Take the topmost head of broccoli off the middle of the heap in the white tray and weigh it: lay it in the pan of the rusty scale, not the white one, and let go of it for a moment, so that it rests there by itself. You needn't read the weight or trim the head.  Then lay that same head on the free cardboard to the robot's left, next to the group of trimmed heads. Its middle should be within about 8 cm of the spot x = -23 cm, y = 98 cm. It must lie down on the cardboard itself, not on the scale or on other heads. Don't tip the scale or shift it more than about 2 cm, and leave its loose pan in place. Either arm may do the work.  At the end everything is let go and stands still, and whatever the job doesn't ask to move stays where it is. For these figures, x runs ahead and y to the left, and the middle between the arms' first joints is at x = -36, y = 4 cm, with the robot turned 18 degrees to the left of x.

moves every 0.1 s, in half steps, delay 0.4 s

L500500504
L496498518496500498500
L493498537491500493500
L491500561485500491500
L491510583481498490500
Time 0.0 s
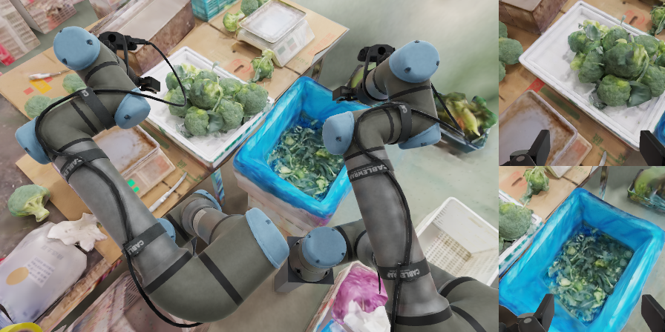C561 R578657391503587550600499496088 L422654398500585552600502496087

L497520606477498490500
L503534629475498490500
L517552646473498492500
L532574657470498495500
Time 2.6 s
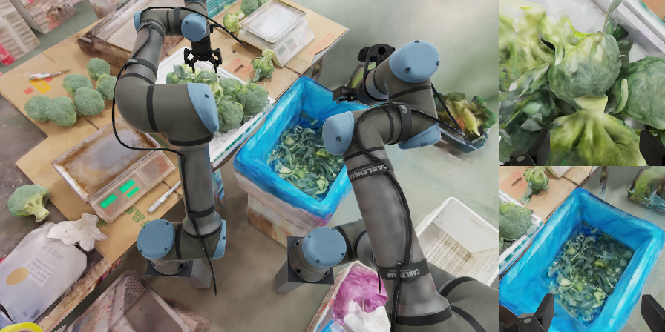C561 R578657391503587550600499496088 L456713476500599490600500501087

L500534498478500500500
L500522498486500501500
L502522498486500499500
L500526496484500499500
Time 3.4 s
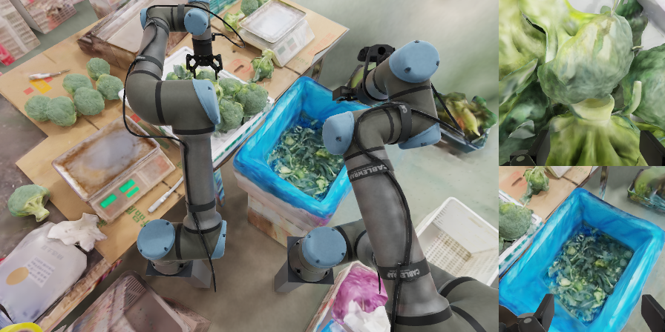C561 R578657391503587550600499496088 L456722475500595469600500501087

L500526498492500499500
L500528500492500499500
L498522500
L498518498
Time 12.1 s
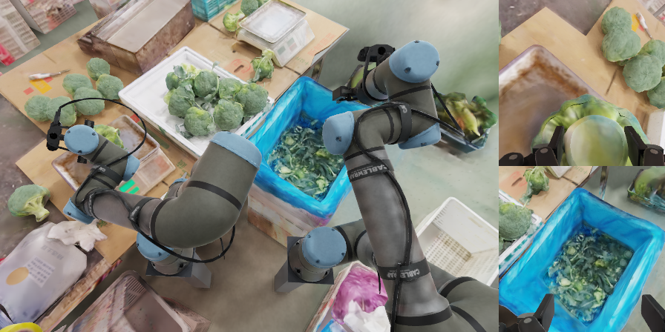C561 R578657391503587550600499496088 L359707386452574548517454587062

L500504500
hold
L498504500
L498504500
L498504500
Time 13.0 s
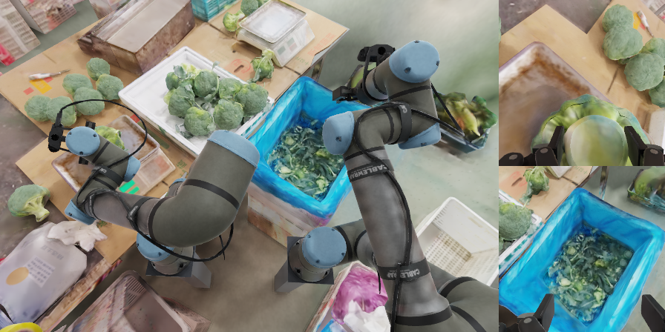C561 R578657391503587550600499496088 L359709386453574548516454587062

L500504500
L498504500
L498502500
L500504500
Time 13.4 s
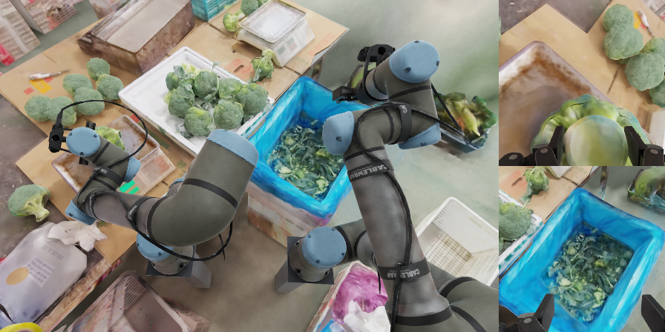C561 R578657391503587550600499496088 L359710386452574548516454587062

L500504500
hold
L498502500
L500504500
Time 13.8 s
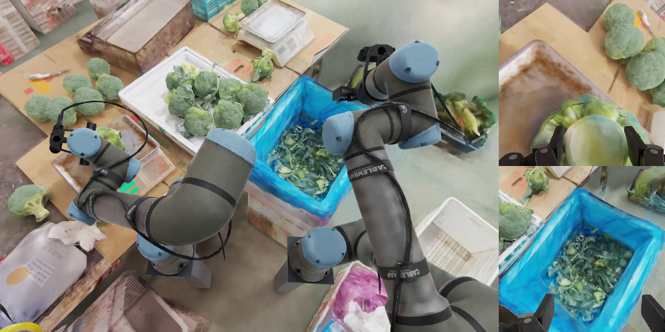C561 R578657391503587550600499496088 L359710386452574548516454587062

L500506500
L500500500
hold
L500498500
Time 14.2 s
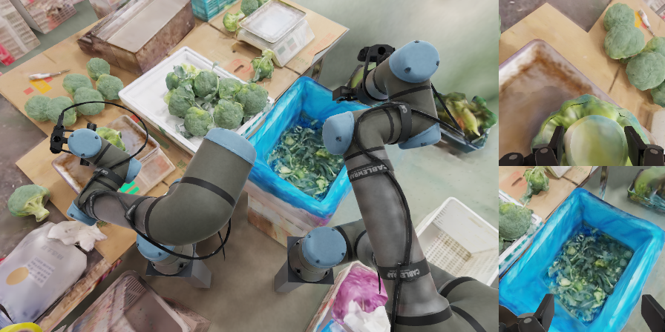C561 R578657391503587550600499496088 L359711386452574548517454587062

hold
L500498500500500502525
L500496498500500502525
L503486492499504494525
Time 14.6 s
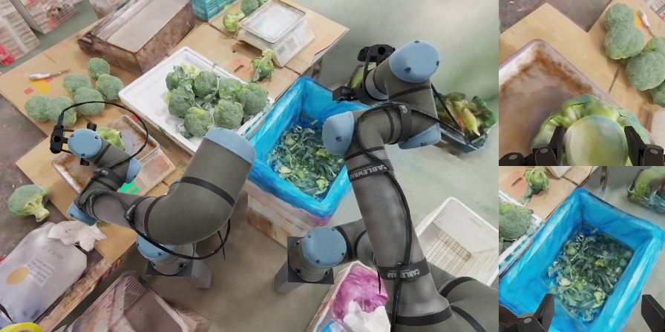C561 R578657391503587550600499496088 L359711387452574548517454587062

L505478486497508486521
L506468482497512484508
L508468483495512484500
L506468482495512484500
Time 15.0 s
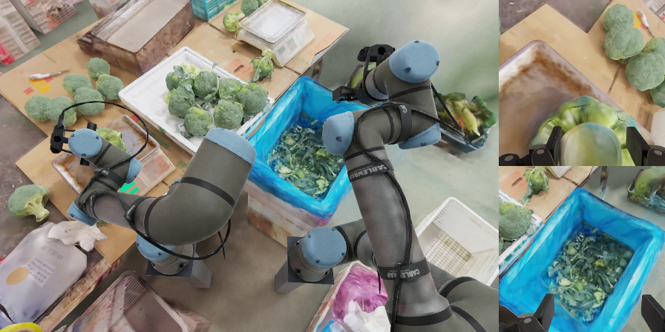C561 R578657391503587550600499496088 L359711386453574548517454587079

L505472484496512482500
L505478486497512484500
L505480488495512484500
L503484490495512484500
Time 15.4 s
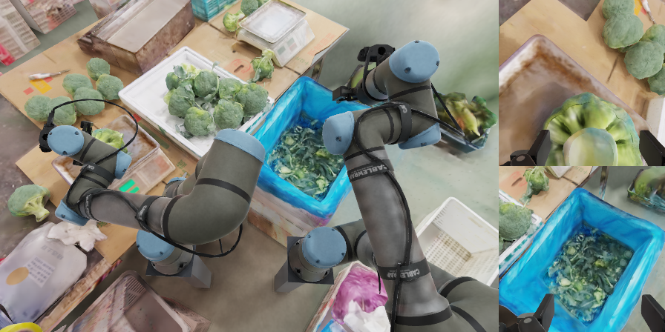C561 R578657391503587550600499496088 L360705383465580549518455587087

L503486492496512482500
L503490494496512482500
L502492496496512482500
L500496496496512482500
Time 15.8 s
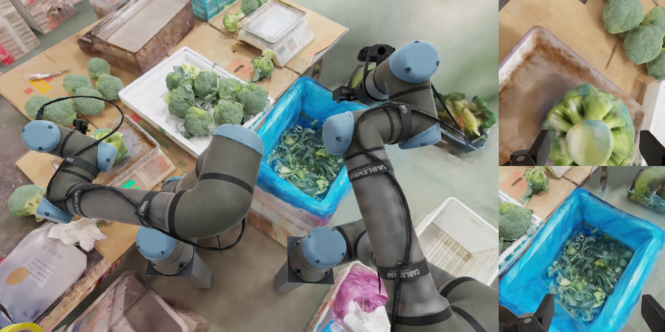C561 R578657391503587550600499496088 L362701381478584549520455587087

L500498498496512482500
L500498498497508490500
hold
hold
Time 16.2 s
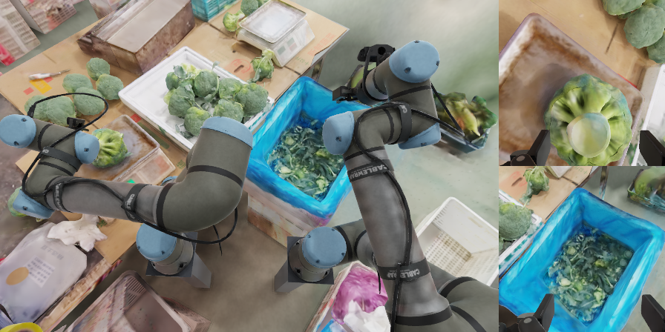C561 R578657391503587550600499496088 L362700380492588548521455587087

hold
hold
L504512502
L507522507
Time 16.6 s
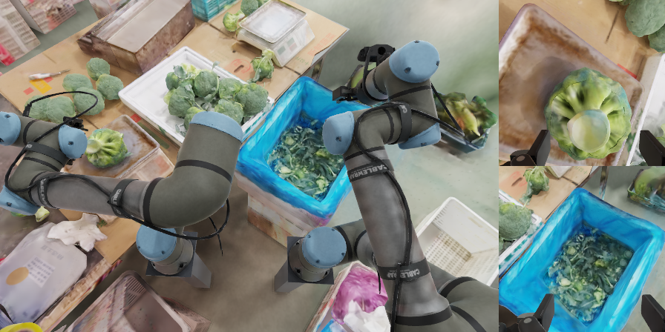C561 R578657391503587550600499496088 L362699380498588547522455586087

L509524507
L509524507
L509526507
L507522507
L507522507
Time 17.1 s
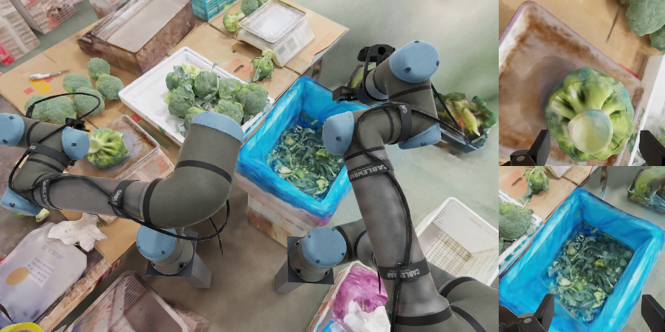C561 R578657391503587550600499496088 L363702381498588547522455586087

L507524509
L507524509
L503522510
L501524512
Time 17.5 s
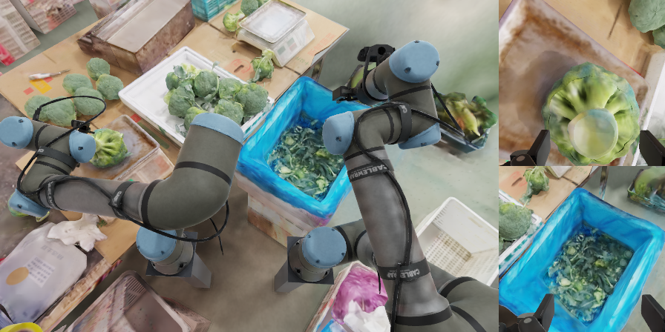C561 R578657391503587550600499496088 L364706382497588547522455586087

L501520510
L500510504
hold
L500500500500500500460
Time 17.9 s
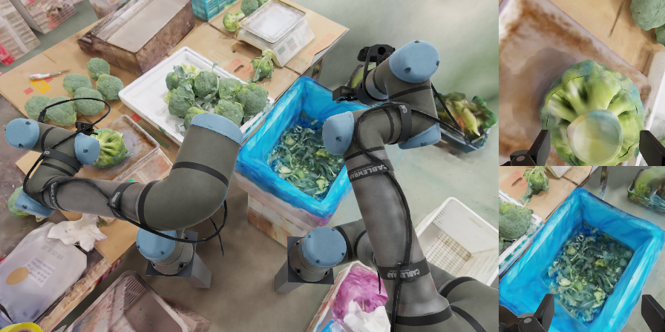C561 R578657391503587550600499496088 L365710384497588547522455586087

L500500500500500500460
L500500500500500500460
L500500500500498500460
L500502500500498500460
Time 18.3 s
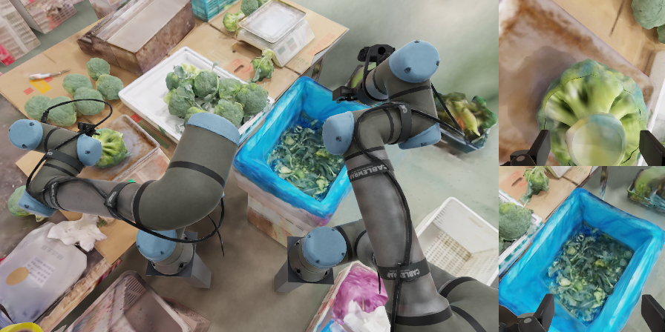C561 R578657391503587550600499496088 L365712384498588547522455586086

L500502500500500500460
L500502500500500500460
hold
hold
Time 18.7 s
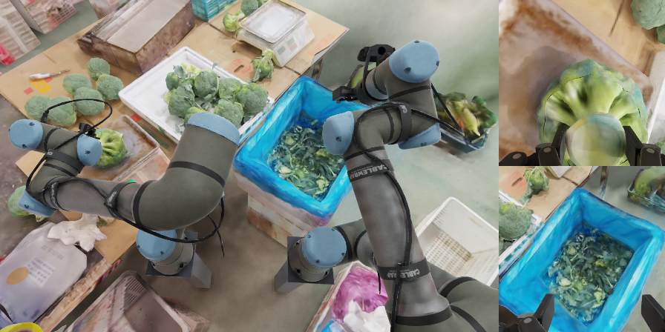C561 R578657391503587550600499496088 L365711384497588547521455587058

hold
hold
L502492498
L502484498
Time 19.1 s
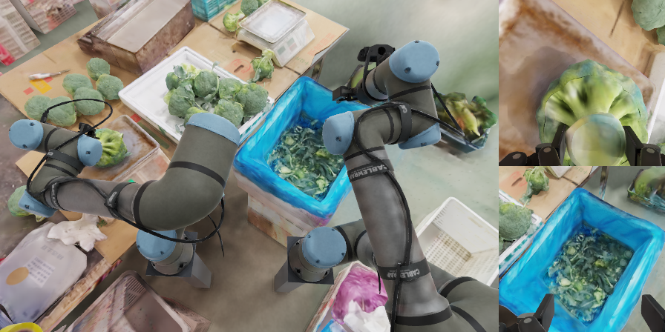C561 R578657391503587550600499496088 L365711384497588547522455586058

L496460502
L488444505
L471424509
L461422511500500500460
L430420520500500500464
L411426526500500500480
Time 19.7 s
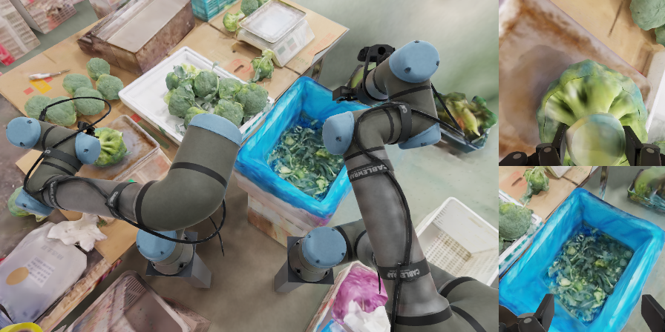C561 R578657391503587550600499496088 L364706384497588547521455587047

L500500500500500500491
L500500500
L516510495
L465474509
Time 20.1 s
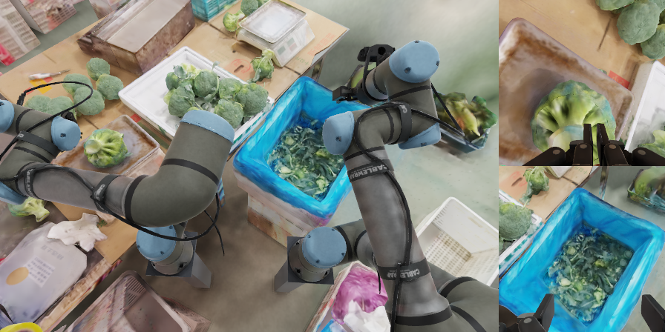C561 R578657391503587550600499496088 L353692387497588547521455587000

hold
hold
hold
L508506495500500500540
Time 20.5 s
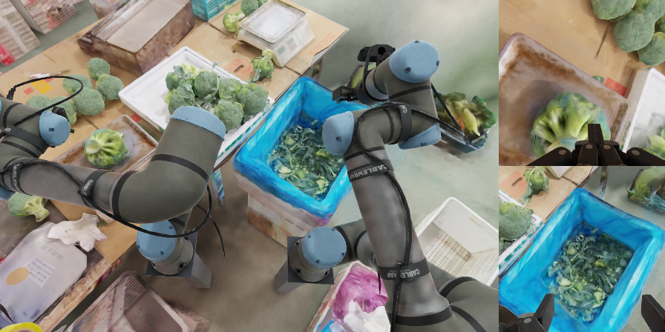C561 R578657391503587550600499496088 L353692387497588547521455587000

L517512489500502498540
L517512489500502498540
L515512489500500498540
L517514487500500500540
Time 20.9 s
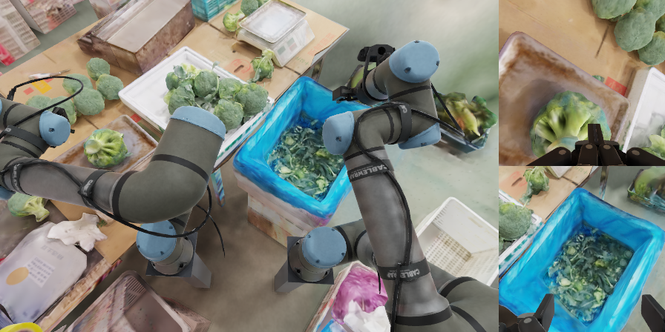C561 R578657391503587550600499496088 L354692387497588547521455587000

L515512489500500500540
L515512489500500502537
L517516489500498500525
L515514489500500500512
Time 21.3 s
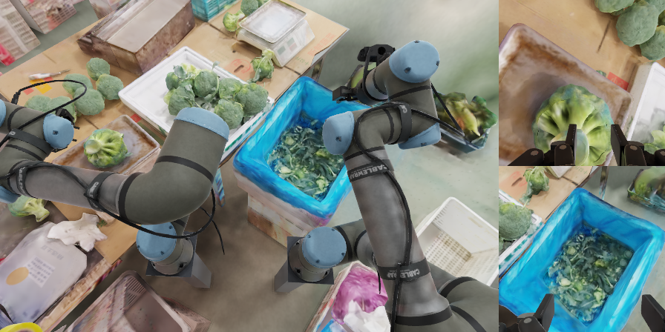C561 R578657391503587550600499496088 L357695385498588547521455587049

L513514491
L515516491
L513516491
L513516493
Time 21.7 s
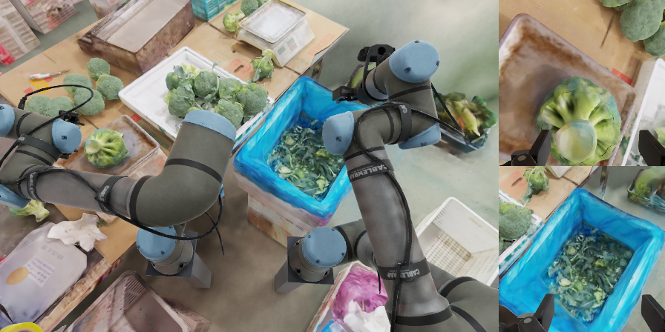C561 R578657391503587550600499496088 L360697383498588547521455587087

L513518493
L512516495
L510516497
L508518499
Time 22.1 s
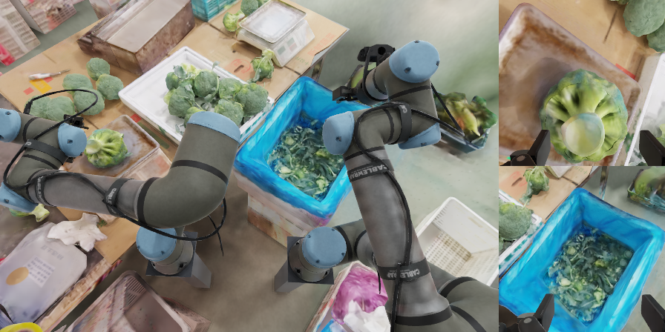C561 R578657391503587550600499496088 L362700382498588547522455587087

L510520499
L506518503
L504516504
L503518506
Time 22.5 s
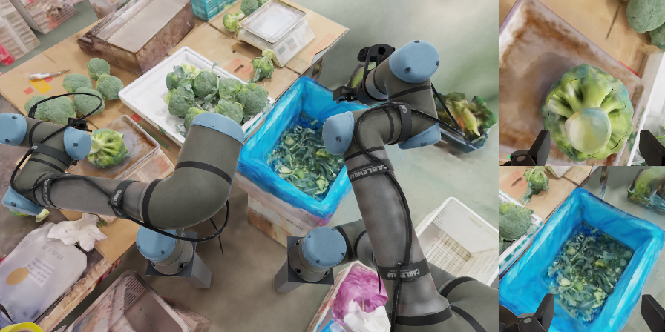C561 R578657391503587550600499496088 L365703381498588547522455586087

L503516506
L503514506
L501512506
L499512506
